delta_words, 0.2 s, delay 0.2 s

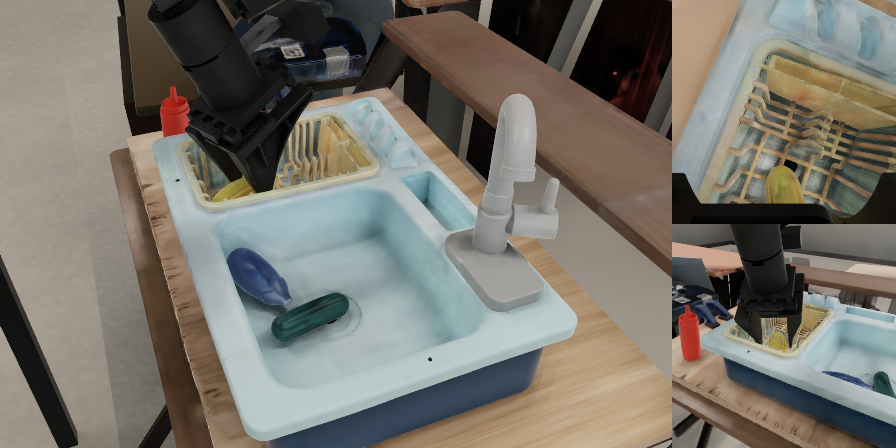R -94 396 558, 36 91 18, 66 -12 -74, 49. Camera 460, 0 63 78, 100 1 0

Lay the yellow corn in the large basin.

R right 5 down 8 away 1 tipnear 1
